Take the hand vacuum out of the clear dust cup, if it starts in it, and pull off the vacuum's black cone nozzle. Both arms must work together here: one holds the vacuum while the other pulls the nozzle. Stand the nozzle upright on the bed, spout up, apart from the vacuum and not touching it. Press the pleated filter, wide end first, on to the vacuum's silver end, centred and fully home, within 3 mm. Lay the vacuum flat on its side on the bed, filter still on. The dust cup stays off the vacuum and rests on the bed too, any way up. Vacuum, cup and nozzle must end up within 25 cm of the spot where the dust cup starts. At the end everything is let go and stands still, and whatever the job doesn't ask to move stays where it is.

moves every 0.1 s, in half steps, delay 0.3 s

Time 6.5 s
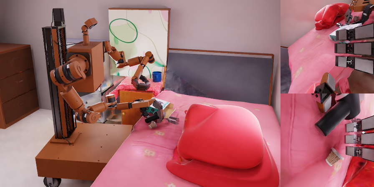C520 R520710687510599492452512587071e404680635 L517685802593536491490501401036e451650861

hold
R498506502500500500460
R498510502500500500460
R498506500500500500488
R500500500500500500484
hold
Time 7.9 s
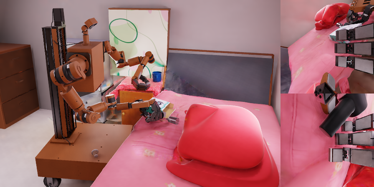C520 R519710687510599492452512587016e404680635 L517685802593536491490501401036e451650861

R498482496
R497476494e505504487
R497472494e506506485
R497474494
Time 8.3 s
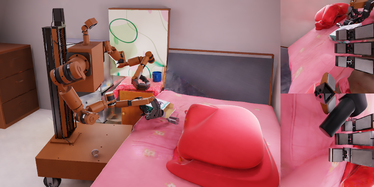C520 R519705686510599492452512587016e402680634 L517685802593536491490501401036e451650861

R500482496
R500494498
hold
hold
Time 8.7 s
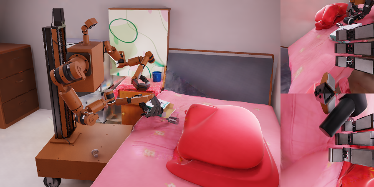C520 R518700684510599492452512587016e402681632 L517685802593536491490501401036e451650861

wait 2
R502500496500500502500e502500498
R505504485503500506500e505502489
R507508473503502508500e512506479
R510510465505502512500e517508470
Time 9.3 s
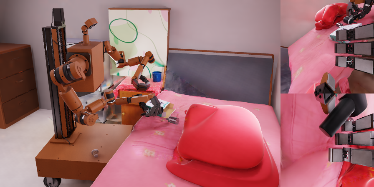C520 R518700684509599492452512587016e402681631 L517685802593536491490501401036e451650861

R512506463507500513500e520508462
R510502461507498513500e523508453
R508496463507496513500e525508449
R507488467507492513500e527506447
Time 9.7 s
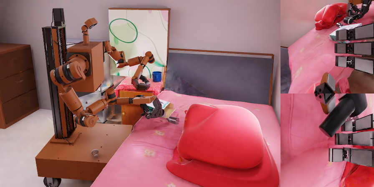C520 R519701678502600495452506587016e405682626 L517685802593536491490501401036e451650861

R503480474507488511500e526504445
R498474480505486510500e524502445
R495468486505486506500e523500449
R493470493504486504500e519498456
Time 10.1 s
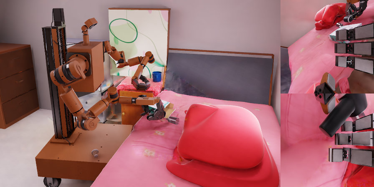C520 R521699671492600499448497585016e410684616 L517685802593536491490501401036e451650861

R492472497502486504500e514498464
R494476497500488502500e511498473
R496486498500494500500e506498483
R498496500e503500494
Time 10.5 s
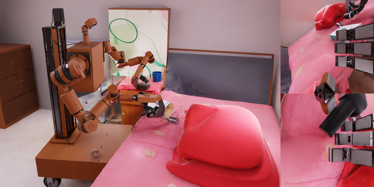C520 R520693668488599500439493579016e414684606 L517685802593536491490501401036e451650861

hold
hold
hold
hold
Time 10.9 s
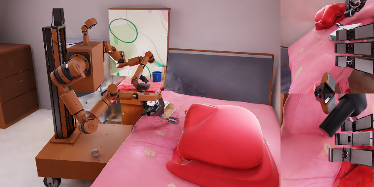C520 R520690667488599500436492577016e416683603 L517685802593536491490501401036e451650861

R502502498500498502500e502500496
R503508490501498506500e506498485
R504514481503496510500e512496477
R505514471503494512500e515494466
R504514465504494516500e518490458
R505508467504492516500e521488456
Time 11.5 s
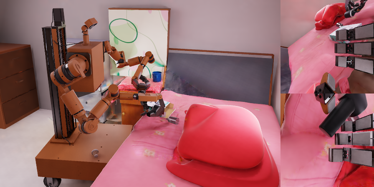C520 R520691666485599500435490576016e417683601 L517685802593536491490501401036e451650861

R504500465505490514500e519486450
R502492466507488513500e517484450
R501484468507488511500e517484452
R499478472507490507500e516484456
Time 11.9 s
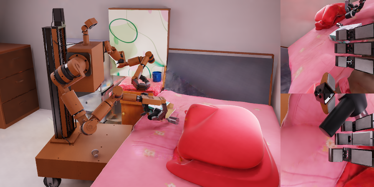C520 R521693659475597501433481572016e420681592 L517685802593536491490501401036e451650861

R498476480507490505500e512486465
R498480484505492506500e509488475
R497488492502496504500e506492485
R500494498e501498494
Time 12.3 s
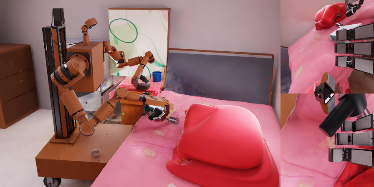C520 R521690652467594503429473565016e423678583 L517685802593536491490501401036e451650861

hold
hold
hold
hold
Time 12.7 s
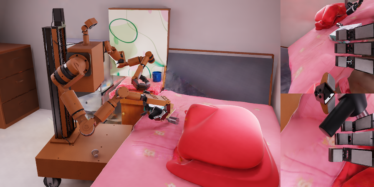C520 R521687651466594504428471563016e425676580 L517685802593536491490501401036e451650861

L501502492500502500500e504502496
L501510470502506498500e512508485
L499520436504514496500e521514472
L498526404507520491500e532518456
L495524378509526487500e541520445
L493516360510532481500e549514434
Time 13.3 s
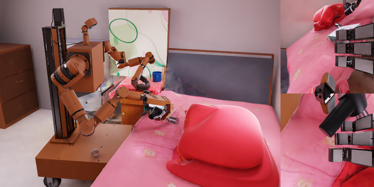C520 R521687651466594504428471563016e425676580 L517686797593535488486502401036e453651858

L488504346511538473500e555508428
L483492337511542467500e558500422
L477480340508542461500e560492419
L470472348508544459500e556484422
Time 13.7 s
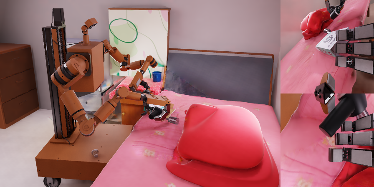C520 R521687651466594504428471563016e425676580 L515691771592526470466511407036e462654846

L468464365508542457500e555476426
L464466383506538459500e547474433
L468468405502532466500e536474444
L475474434503524472500e528478459
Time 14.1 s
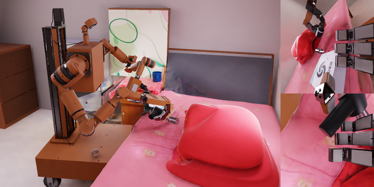C520 R521687651465594504428471563016e425676580 L510687738582504443445530422036e474653830

L486484463502514484500e516486476
L497492486499504494500e505494491
hold
hold
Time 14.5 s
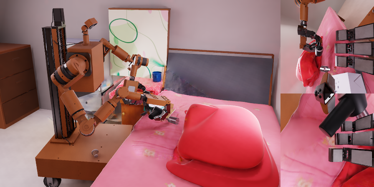C520 R521687651465594504428471563016e425676580 L503681720567488427438546436036e481648820

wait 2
L504502481502504498500e505500485
L516506438501514490500e511498449
L523510391502524478500e513496410
L522512363507532471500e512490382
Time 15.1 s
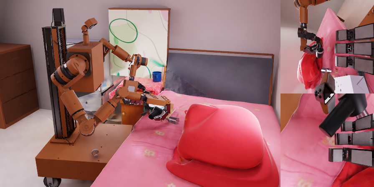C520 R521687651465594504428471563016e425676580 L503681718566487426438547437036e482647817

L513512360513536467500e507482375
L504508383513532470500e501480391
L500502426508520481500e497484432
L499500470503508492500e499494474
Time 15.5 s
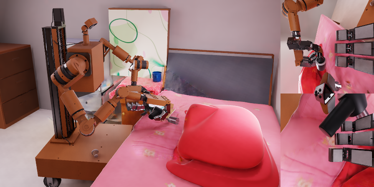C520 R521687651465594504428471563016e425676580 L507683695546481414436560452036e484646800

L499500494
hold
hold
hold
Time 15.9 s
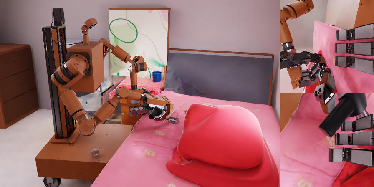C520 R521687651465594504428471563016e425676580 L508684682533480408439570463036e484643786

L508498485e499496486
L525494453500502496500e497484456
L535492432501504494500e495474436
L527494447504504496500e494478446
L510496477e496490476
L501498494
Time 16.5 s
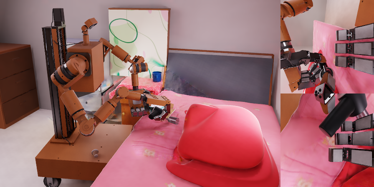C520 R521687651465594504428471563016e425676580 L511684676531481407439571465036e484641782

hold
hold
hold
L502498498
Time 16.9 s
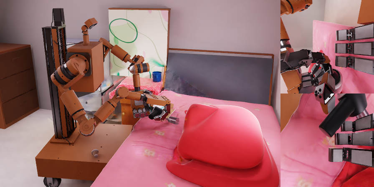C520 R521687651465594504428471563016e425676580 L513683671529481406440573466036e483639776

hold
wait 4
L500500498500500500466
L502500498500500500466
L502500498
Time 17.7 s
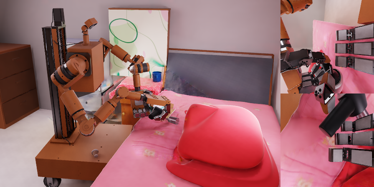C520 R521687651465594504428471563016e425676580 L514683671529481406440573466036e483639776

L500502502
hold
hold
hold
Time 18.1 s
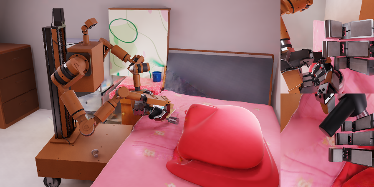C520 R521687651465594504428471563016e425676580 L514683670529480406440572466000e483638775

L498498500
L496498502
L494498503
L494498501
L496498500
L496498502e494512501
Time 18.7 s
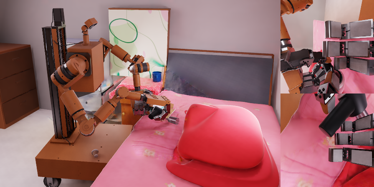C520 R521687651465594505428470563016e425676580 L514682671529480406440573466000e483639776

L496500500e492514499
L496500500
L494498503
L494498503
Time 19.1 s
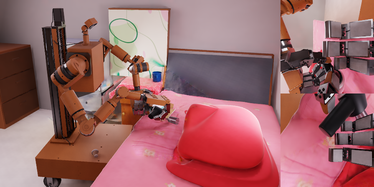C520 R521687652465594505428470562016e425676580 L513682671530480406441573466000e482640776

L494498501
L496498500
L496500502
L496500502
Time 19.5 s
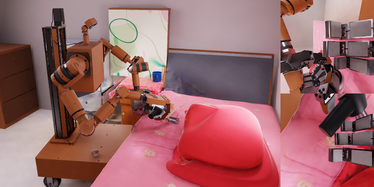C520 R521687651466594504428471562016e425676580 L512682671529481406440573466000e482640776

hold
hold
hold
hold
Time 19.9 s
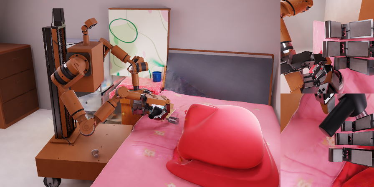C520 R521687651466594504428471562016e425676580 L511682672529481406440573466000e482641776

hold
hold
L498498500500500500514
L496498500500500500509
L492498503
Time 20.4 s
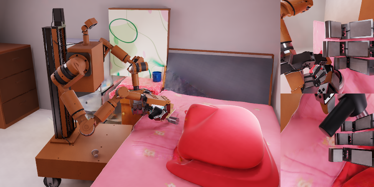C520 R521687651465594504428471563016e425676580 L511682672529481406440573466000e482641776

L490496503
L490498503
L492498503
L492498503
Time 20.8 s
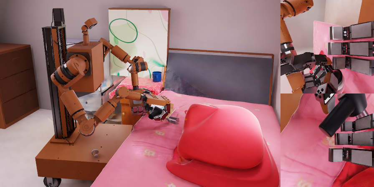C520 R521687651465594504428471563016e425676580 L510681672529480406440573466009e482641776

L494496501
L494496501
L494498503
L494498503
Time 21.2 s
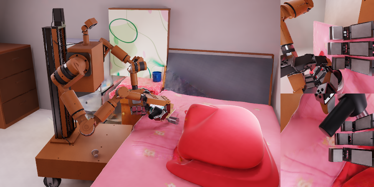C520 R521687651465594504428471563016e425676580 L509681673529481406440573466009e482641776

L496498500
L496498500
L494498501
L494498503
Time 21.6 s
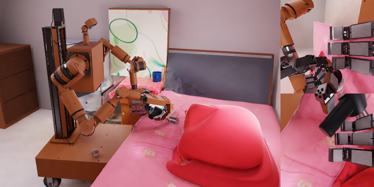C520 R521687651465594504428471563016e425676580 L508680673529481406440573466009e482641777

L494498503
L496498500
L496498500
L494498501
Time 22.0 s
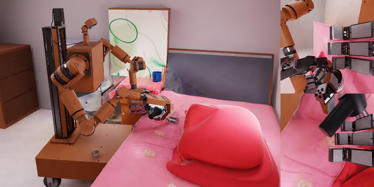C520 R521687651465594504428471563016e425676580 L507680673529481406440573466009e482642777

L494498501
hold
hold
hold
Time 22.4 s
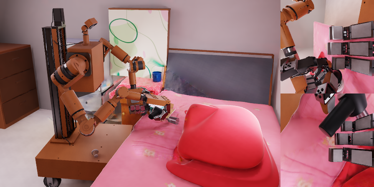C520 R521687651465594504428471563016e425676580 L506680674529481406440573466009e482642777

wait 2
R502500500502500498500e498500496
R512496501502500496500e500500496
R526490499503500492500e504498498
R538484498505500487500e501498494
R548478497506502485500e506496495
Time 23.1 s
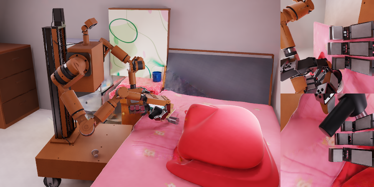C520 R521687651466594505427471562016e425676579 L506679674529481406440573466009e482642777

R554474496506502481500e507496493
R560470496506500477500e507494491
R562468498507496475500e507494491
R564464497505494473500e509494491
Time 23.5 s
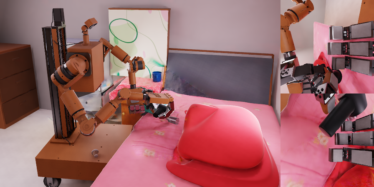C520 R530683651476597509425476562016e426676579 L506679674529481406440573466009e482642777

R560464498505492473500e511492491
R554464500505490471500e511492489
R549466505501486472500e511490489
R539474508497482474500e513490491
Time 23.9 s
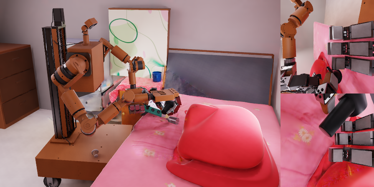C520 R544676650494599513420487559016e428674577 L506679674529481406440573466009e482642777

R529480511499480476500e511490489
R519490512498476478500e511490487
R509502511492472479500e511490487
R497512514490470481500e509490489
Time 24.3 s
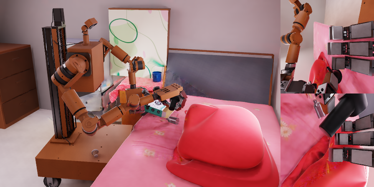C520 R554669651512598516413503550016e430672575 L506679674529481406440573466009e482642777

R486524516489468487500e509490489
R475536515489466491500e511490489
R469548507485466494500e511490489
R458552504486466499500e509490489
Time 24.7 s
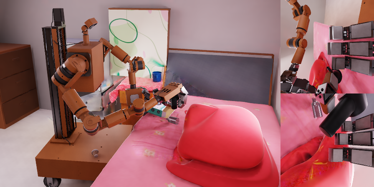C520 R555669655523596515406517530016e433670572 L506679674529481406440573466009e482642777

R455560497484468502500e509490489
R451566491485468506500e509490489
R446566486485470508500e509490491
R448562479485472510500e507492491
